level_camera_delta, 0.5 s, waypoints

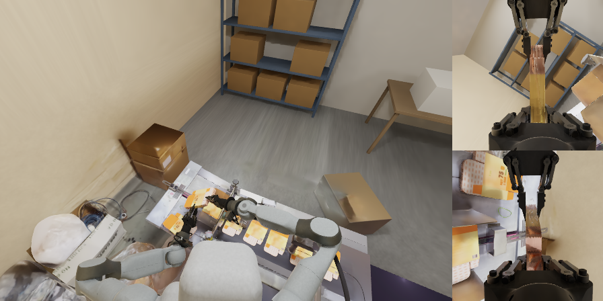R -95 1057 640, -69 52 51, -53 -84 14, 24. L -168 1099 612, 26 -1 97, 53 84 -13, 24. Camera 1362, 1 71 70, 100 -1 0

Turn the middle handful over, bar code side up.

R500500501500500500476 L496499487500499500522
